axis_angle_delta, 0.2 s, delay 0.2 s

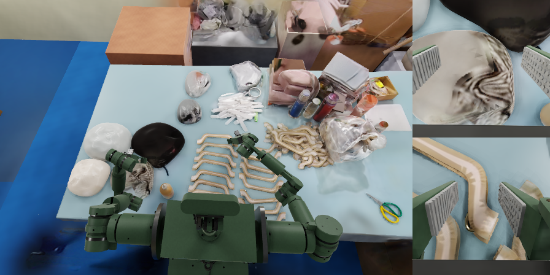R 631 -129 29, 45 22 -86, 45 -90 0, 47. L 399 437 137, 32 0 -95, -2 -100 0, 85. Camera -94 1 1350, 48 3 -88, 5 -100 -1

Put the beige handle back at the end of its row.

right position: 0.0 0.0 0.5; rotation: 0.08 -0.07 -0.99 0.1; gripper: 5.1
left position: 0.0 0.0 0.0
